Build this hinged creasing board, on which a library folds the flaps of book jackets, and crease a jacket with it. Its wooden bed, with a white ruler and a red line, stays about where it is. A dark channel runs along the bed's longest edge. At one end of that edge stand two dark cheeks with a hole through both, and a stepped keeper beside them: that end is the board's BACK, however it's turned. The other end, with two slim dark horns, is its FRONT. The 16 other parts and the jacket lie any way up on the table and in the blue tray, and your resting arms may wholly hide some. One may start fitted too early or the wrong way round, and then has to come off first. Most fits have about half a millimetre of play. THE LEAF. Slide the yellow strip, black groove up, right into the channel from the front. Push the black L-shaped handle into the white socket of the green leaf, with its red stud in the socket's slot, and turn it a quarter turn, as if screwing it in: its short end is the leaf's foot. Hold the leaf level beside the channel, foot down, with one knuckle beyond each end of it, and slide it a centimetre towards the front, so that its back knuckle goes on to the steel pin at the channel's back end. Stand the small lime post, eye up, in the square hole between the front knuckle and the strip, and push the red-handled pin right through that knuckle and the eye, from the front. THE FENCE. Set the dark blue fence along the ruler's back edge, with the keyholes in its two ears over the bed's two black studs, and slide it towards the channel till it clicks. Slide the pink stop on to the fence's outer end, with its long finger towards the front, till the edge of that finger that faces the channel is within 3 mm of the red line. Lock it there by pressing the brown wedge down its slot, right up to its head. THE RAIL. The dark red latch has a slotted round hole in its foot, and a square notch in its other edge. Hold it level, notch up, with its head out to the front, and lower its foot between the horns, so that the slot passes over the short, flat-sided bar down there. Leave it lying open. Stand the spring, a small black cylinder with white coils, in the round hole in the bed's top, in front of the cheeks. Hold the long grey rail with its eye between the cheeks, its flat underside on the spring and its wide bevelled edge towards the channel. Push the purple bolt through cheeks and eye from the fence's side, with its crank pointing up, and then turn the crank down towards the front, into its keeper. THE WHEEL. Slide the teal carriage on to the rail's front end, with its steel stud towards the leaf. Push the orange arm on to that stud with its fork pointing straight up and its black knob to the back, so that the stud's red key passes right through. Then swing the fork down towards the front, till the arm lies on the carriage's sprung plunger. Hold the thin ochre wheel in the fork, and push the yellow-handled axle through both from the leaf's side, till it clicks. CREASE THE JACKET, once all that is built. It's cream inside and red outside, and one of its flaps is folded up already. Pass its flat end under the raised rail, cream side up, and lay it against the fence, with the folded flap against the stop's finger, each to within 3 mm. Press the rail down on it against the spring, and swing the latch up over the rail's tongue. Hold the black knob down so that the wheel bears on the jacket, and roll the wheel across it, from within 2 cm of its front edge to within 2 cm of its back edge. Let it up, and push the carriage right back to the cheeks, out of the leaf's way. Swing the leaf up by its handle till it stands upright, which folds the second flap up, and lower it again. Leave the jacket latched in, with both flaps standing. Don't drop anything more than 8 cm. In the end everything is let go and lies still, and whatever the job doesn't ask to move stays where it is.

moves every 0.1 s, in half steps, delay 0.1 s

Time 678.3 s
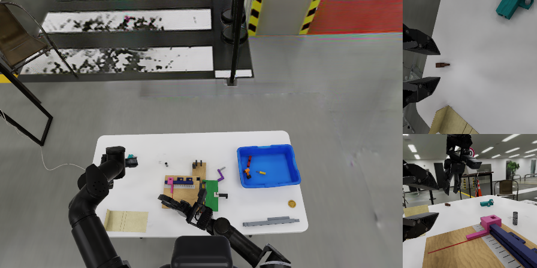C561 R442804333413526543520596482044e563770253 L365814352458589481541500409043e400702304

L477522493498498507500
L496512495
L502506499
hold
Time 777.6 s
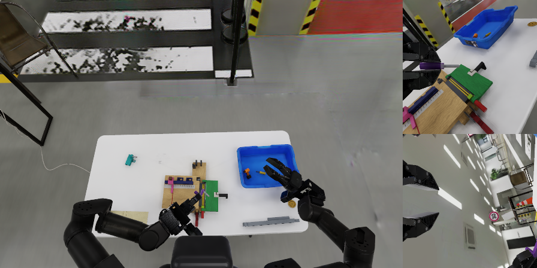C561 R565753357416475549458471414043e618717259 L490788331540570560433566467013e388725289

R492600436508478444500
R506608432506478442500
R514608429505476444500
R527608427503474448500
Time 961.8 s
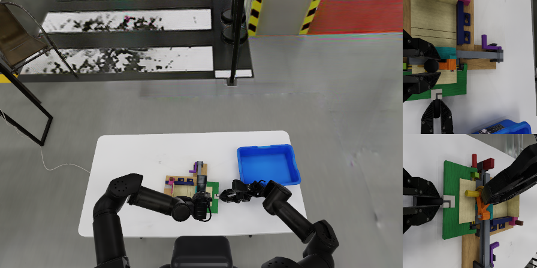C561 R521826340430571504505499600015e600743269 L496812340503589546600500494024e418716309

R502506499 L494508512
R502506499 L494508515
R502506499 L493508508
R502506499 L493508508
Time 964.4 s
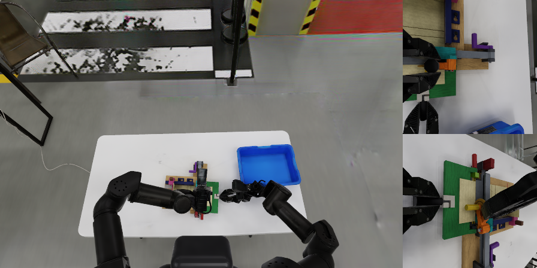C561 R521826340430571504505499600015e600743269 L496812348503589546600500494024e418715310

R502506499 L492508516
R502506499 L491508512
R502506499 L492508509
R502506499 L491508512
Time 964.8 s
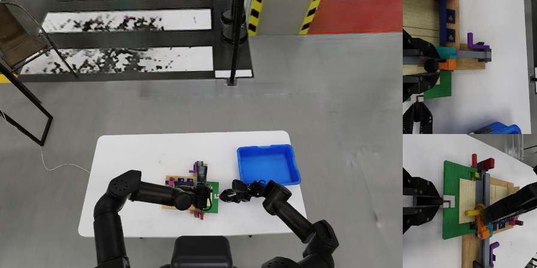C561 R521826340430571504505499600015e600743269 L496812351503589546600500494024e419714310

R502506499 L491508512
R502506499 L493508510
R502506499 L491508512e498510497
R502506499 L492508506e495512496
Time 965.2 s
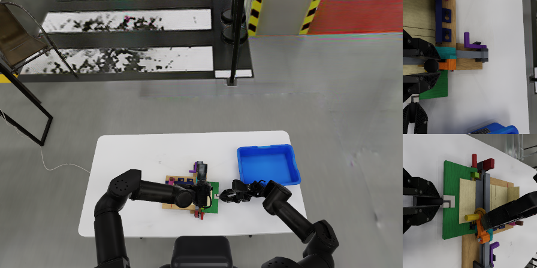C561 R521826340430571504505499600015e600743269 L496812353503589545600500494024e419714310

R502506499 L492508503
R502506499 L492508499
R502506499 L492508499
R502506499 L492508499
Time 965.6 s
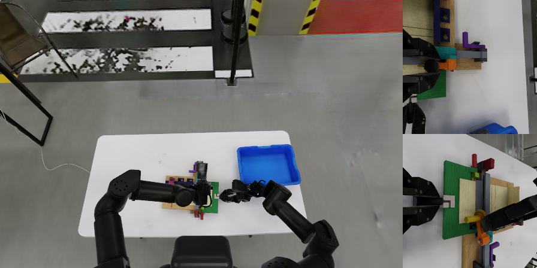C561 R521826340430571504505499600015e600743269 L496812354503589546600500494024e419715310

R502506499 L490508497
R502506499 L492508496
R502506499 L492508496
R502506499 L492508496
R502506499 L492508496
R502506499 L492508496
R502506499 L492508496
R502506499 L492508496
R502506499 L496502501494500502490
R502506499 L500496503487498502490
R502506499 L499492506480498503490
R502506499 L500490510477498503490
R502506499 L502488519481498502490
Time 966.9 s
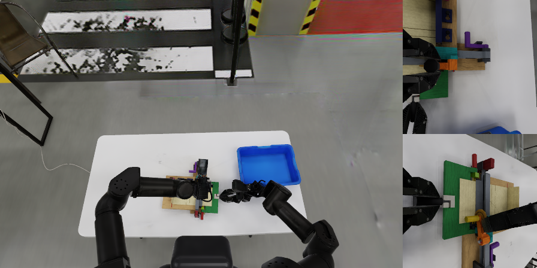C561 R521826340430571504505499600015e600743269 L496812354501594535600501495024e421713311

R502506499 L501490524488498501490
R502506499 L501492527493498500490e511504502
R502506499 L499492521e504508499
R502506499 L502496519
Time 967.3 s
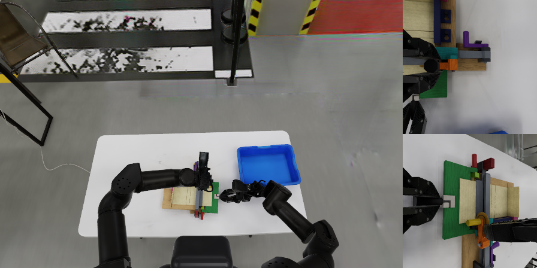C561 R521826340430571504505499600015e600743269 L496811356500597525600501495024e424712312

R502506499 L501496522
R502506499 L499496518
R502506499 L499496516
R502506499 L500496517
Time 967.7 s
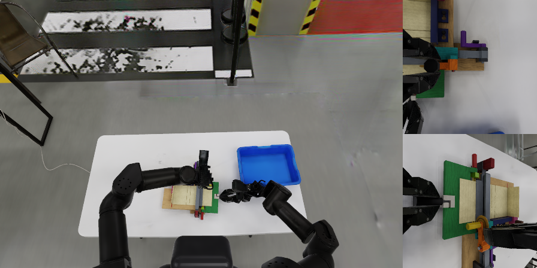C561 R521826340430571504505499600015e600743269 L496811358500597525600501495024e425712312

R502506499 L499496516
R502506499 L498494511
R502506499 L500494510
R502506499 L499496508
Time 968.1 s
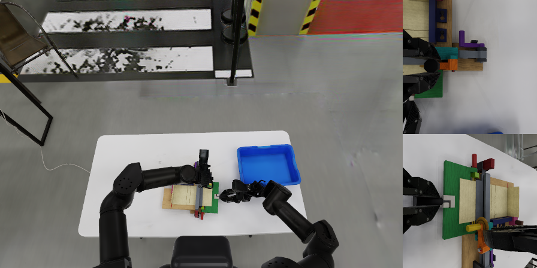C561 R521826340430571504505499600015e600743269 L496811359500597525600501495024e426712312

R502506499 L499496508e496508498
R502506499 L499496508
R502506499 L500496507
R502506499 L499496506
R502506499 L499496506
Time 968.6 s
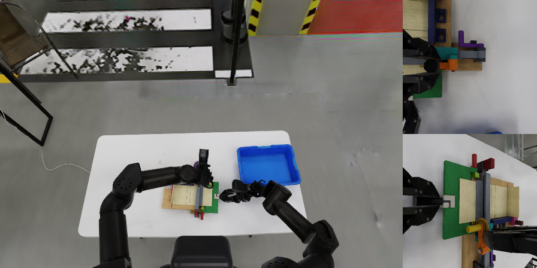C561 R521826340430571504505499600015e600743269 L496811360500597525600501495024e426713312

R502506499 L501496504
R502506499 L500498503
R502506499
R502506499
R502506499
R502506499 L499498506497500500490
R502506499 L501498512493500500490
R502506499 L502498519493498500490
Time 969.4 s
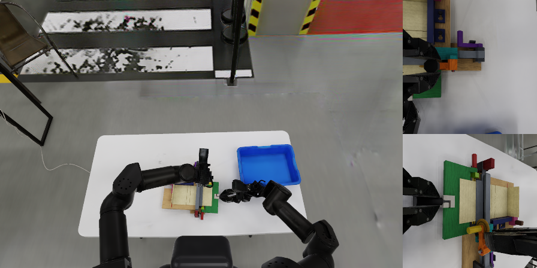C561 R521826340430571504505499600015e600743269 L496811360500597524600501495023e426713312

R502506499 L501498522494498499490
R502506499 L502500526
R502506499 L503500528
R502506499 L503500520e514512499
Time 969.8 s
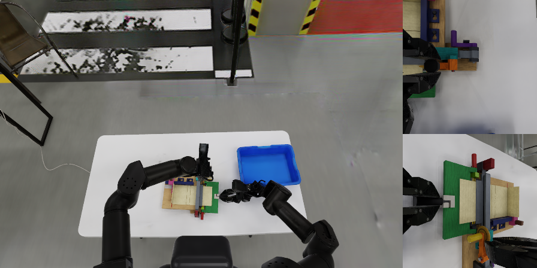C561 R521826340430571504505499600015e600743269 L496811365500598521600501496023e430713313

R502506499 L504500515e512514499
R502506499 L504502515
R502506499 L504502515
R502506499 L503500510
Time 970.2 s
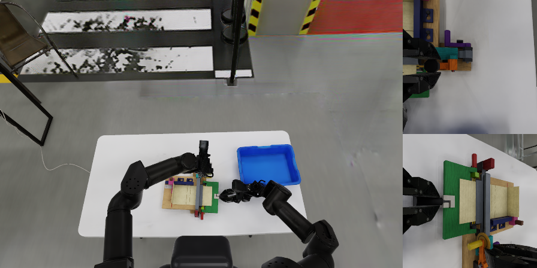C561 R521826340430571504505499600015e600743269 L496810369500598521600501496024e433714313

R502506499 L503500508
R502506499 L504500509
R502506499 L503500508
R502506499 L504502505
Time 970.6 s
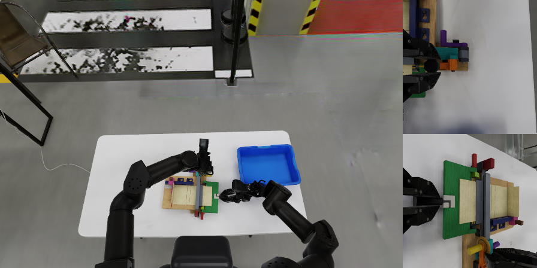C561 R521826340430571504505499600015e600743269 L497810371500598521600501496024e435714313

R502506499 L504502502e503510498
R502506499 Le500510497
R502506499
R503506498
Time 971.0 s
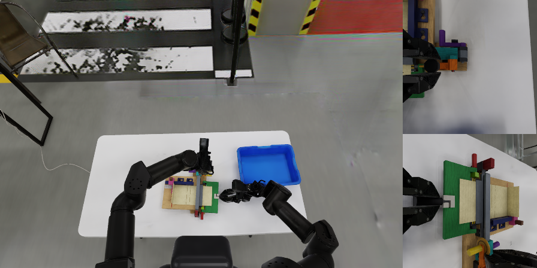C561 R521826340430571504505499600015e600743269 L497811372500598521600501496024e436715312

R502506499
R502506499
R503506498
R502506499
R502506499
R502506499
R503506498
R503506498
R502506499
R502506499 L502500499500500500514
R503506498 L500500500500500500510
R503506498 L502500499500500500508
R502506499 L502500496
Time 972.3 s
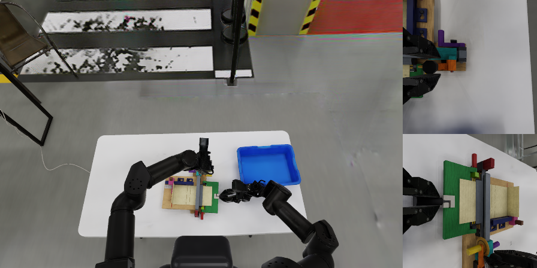C561 R521826340430571504505499600015e600743269 L497811372500598522600501497031e436715312

R502506499 L502500496
R503506498 L502500496
R503506498
R502506499
R502506499
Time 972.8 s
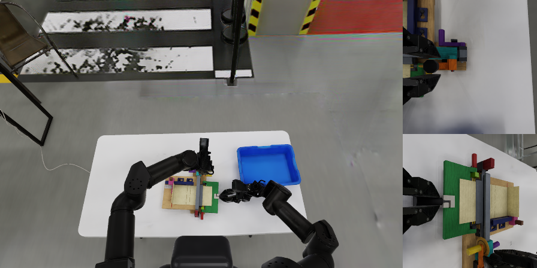C561 R521826340430571504505499600015e600743269 L497811372500598521600501496032e436715312

R503506498 L499490496
R503506498 L499480496
R502506499 L502466496
R502506499 L502456496
R503506498 L489450486502500496500
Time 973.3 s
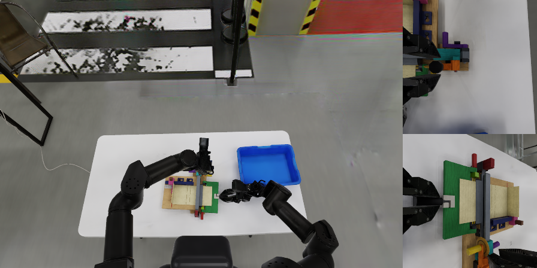C561 R521826340430571504505499600015e600743269 L497807370500598521600501496032e432714312

R503506498 L476450478502500493500
R502506499 L448466461500500487500e395504477
R502506499 L431480449500502483500e371514460
R503506498 L416492443498500481500
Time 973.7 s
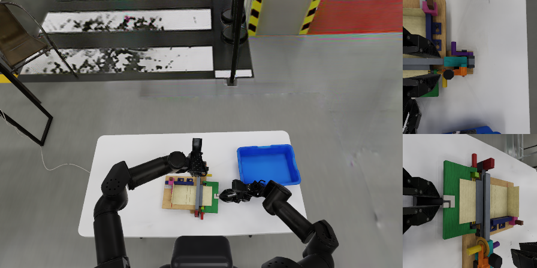C561 R521826340430571504505499600015e600743269 L489799364506598521600495496032e416712309

R503506498 L423490438500500480500
R502506499 L420488440500500480500
R502506499 L420490440498500481500
R503506498 L417490440498500481500
